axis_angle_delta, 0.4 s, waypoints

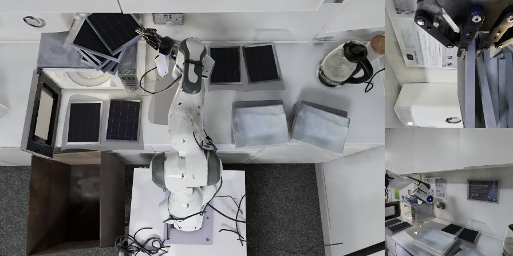R 654 217 370, 48 88 -1, 1 -2 -100, 15. Camera -14 3 1410, 25 -1 -97, 3 -100 2

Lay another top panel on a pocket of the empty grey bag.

position: -0.9 0.2 1.2; rotation: 0.64 0.40 0.65 1.4; gripper: 0.0
